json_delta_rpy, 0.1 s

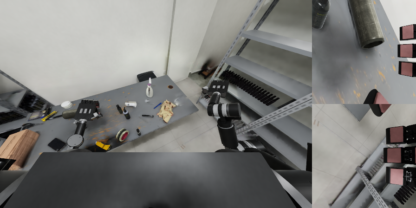R 626 -487 322, 76 15 -63, 16 -99 -4, 40, tips -23 92 160, -33 131 159, -39 153 137, -35 171 109. L 557 537 170, 65 -57 -50, -67 -75 -1, 69, tips -25 -97 158, -16 -170 179, -22 -191 154, -21 -210 126. Base. Camera 113 -3 867, 61 -1 -79, 0 -100 1

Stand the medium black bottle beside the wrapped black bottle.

{"right": {"grip": 0.33}, "left": {"position": {"x": 11.6, "y": -26.6, "z": 3.8}, "rotation": {"roll": 1.9, "pitch": 1.8, "yaw": -4.7}, "grip": 0.56}}
